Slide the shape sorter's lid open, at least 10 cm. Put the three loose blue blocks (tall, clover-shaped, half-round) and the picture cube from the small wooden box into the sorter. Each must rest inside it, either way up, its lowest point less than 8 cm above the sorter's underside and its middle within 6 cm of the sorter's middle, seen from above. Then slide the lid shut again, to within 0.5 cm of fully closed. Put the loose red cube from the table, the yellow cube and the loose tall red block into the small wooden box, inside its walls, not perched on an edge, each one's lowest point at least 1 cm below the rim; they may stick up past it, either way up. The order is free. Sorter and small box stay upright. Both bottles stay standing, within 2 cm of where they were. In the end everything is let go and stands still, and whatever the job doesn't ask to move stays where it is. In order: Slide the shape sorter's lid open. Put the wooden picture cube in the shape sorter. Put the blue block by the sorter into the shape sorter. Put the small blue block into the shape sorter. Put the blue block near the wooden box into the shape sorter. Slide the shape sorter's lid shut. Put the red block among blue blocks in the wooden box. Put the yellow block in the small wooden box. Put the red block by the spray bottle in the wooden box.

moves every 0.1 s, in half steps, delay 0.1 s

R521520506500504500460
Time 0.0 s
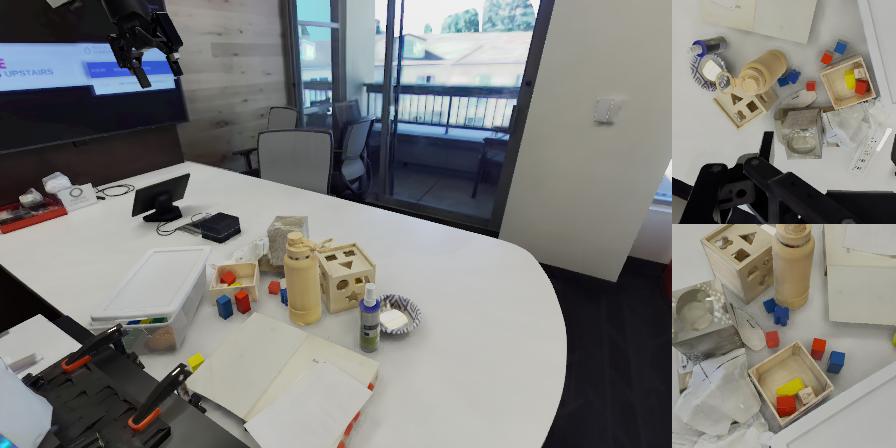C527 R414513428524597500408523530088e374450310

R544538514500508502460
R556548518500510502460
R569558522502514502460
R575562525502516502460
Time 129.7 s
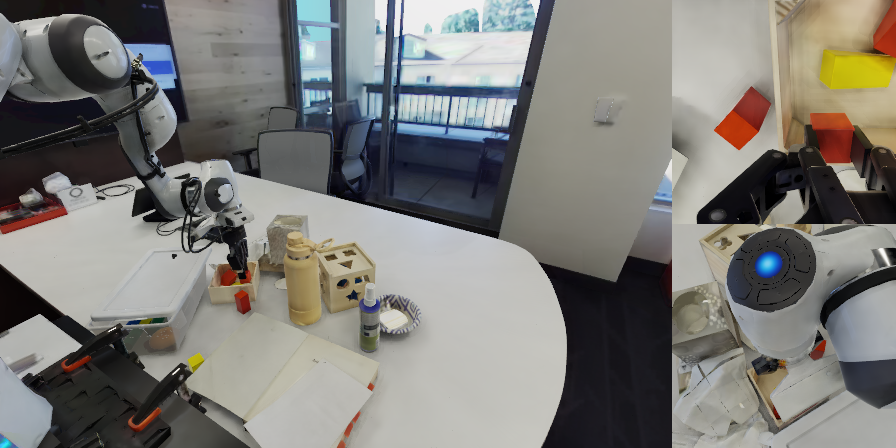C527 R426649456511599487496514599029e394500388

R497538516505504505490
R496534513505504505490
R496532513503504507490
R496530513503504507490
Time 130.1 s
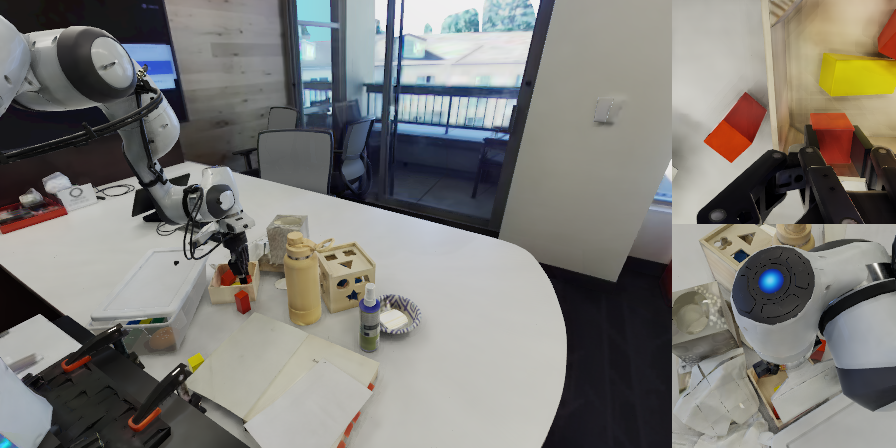C527 R426654456511599487496513599029e394503389

R496530513503504507490
R496526513503504505490
R496520513503504505490
R494514513503504505490
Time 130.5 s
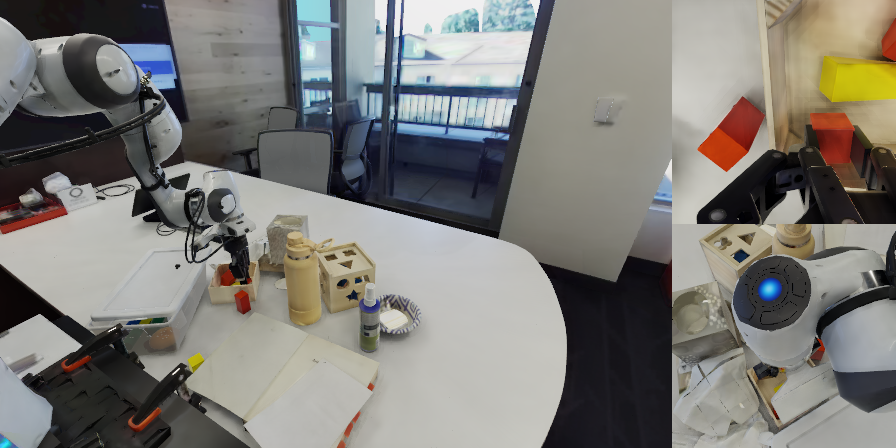C527 R426656456511599487496514599029e395505390

R494512513505504505490
R494510513505504505490
R494510511503504505490
R496510509503504505490
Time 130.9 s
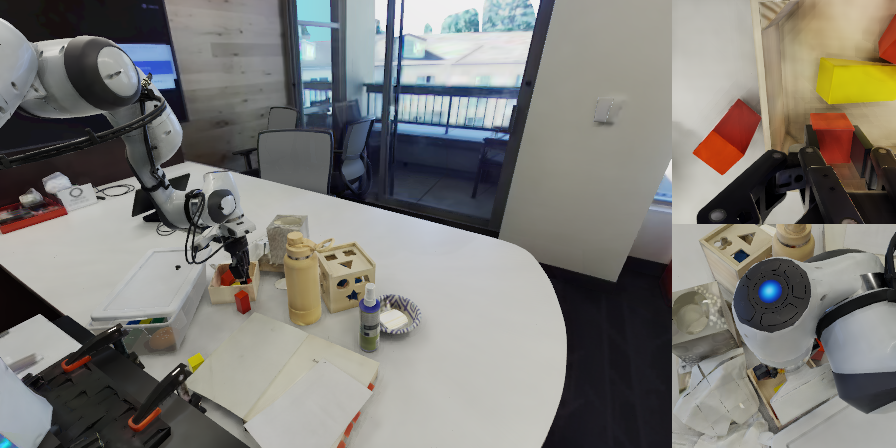C527 R426657457511599488496513599029e395506390

R499508508
R501504504
hold
hold
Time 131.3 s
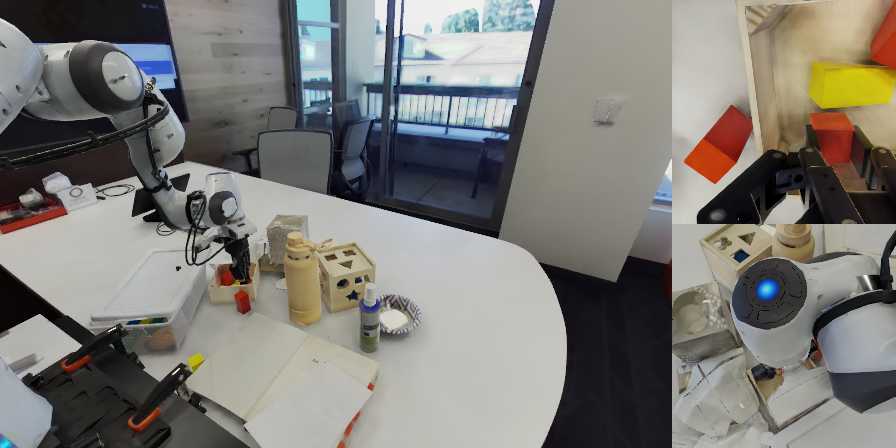C527 R425658458509599489498512599029e396507390

hold
hold
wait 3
R500498498500498500514
R498498498500498500510
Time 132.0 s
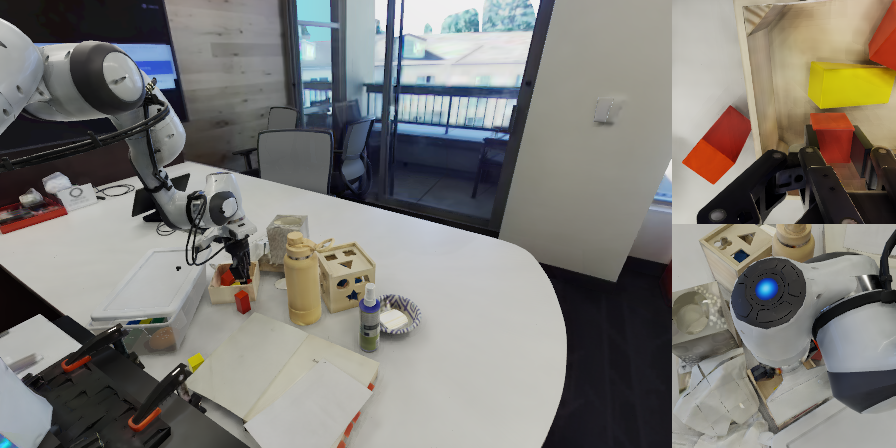C527 R425658458509599489498511599029e396507390

R498498498500498500510
hold
hold
hold
